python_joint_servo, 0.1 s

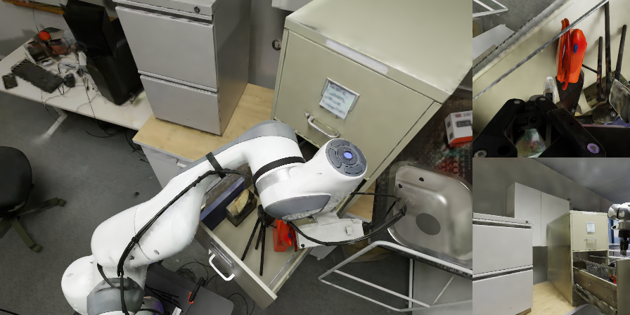R joints -3 11 -53 -66 15 74 -83, 408 -391 416, 9 7 -99, -54 84 1, 54. Camera 97 -355 1103, 51 24 -83, 42 -91 0
arm.servo_j([-0.052, 0.199, -0.919, -1.156, 0.269, 1.296, -1.454])
arm.gripper.move(0.054)

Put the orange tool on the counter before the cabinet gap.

arm.servo_j([-0.057, 0.217, -0.921, -1.141, 0.280, 1.298, -1.462])
